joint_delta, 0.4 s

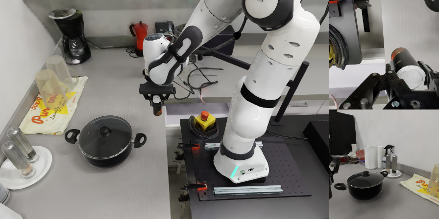R joints -19 -11 -23 -156 -9 146 63, 301 -255 208, -1 1 -100, 100 -8 -1, 41. Camera 299 528 929, -3 -72 -70, -100 4 0

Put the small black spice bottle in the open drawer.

R475538441505508540396460
